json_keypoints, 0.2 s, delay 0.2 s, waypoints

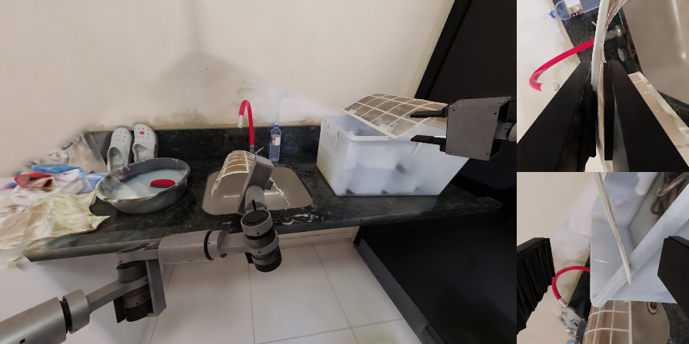R 749 -514 330, 92 35 -20, -5 -40 -92, 71. L 704 5 191, 97 3 -24, -23 35 -91, 4. Base. Camera 208 -1 477, 87 -2 -50, -2 -100 1
{"right": {"points": [639.1, -555.9, 353.8, 751.3, -496.1, 372.1, 747.1, -532.4, 288.5]}, "left": {"points": [587.4, 2.0, 219.4, 701.1, 9.5, 180.0, 706.7, 1.2, 201.7]}, "base": [0.0, 0.0, 0.000]}

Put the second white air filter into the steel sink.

{"right": {"points": [638.9, -555.3, 353.2, 750.9, -495.0, 371.8, 746.8, -531.6, 287.5]}, "left": {"points": [669.2, 3.2, 170.5, 764.8, 4.2, 97.3, 775.5, 1.6, 113.9]}}
